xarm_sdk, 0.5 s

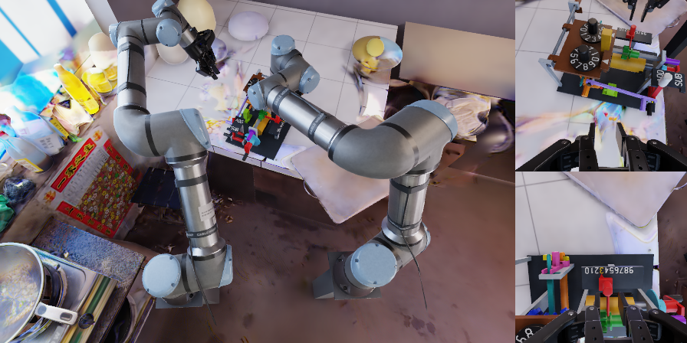R 626 -81 177, 0 0 -100, -89 46 0, 26. L 789 172 232, -12 -46 -88, -96 27 -1, 30. Camera -122 18 1068, 47 0 -89, -4 -100 -2
right.set_servo_cartesian([626.1, -80.5, 177.3, 180.0, 0.3, -117.7])
right.set_gripper_position(257)
left.set_servo_cartesian([788.6, 171.8, 231.9, -179.6, -28.2, -106.1])
left.set_gripper_position(291)

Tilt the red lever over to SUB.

right.set_servo_cartesian([626.1, -80.6, 176.1, 180.0, 0.3, -117.7])
right.set_gripper_position(262)
left.set_servo_cartesian([725.8, 167.9, 228.6, -175.1, -29.2, -113.0])
left.set_gripper_position(286)
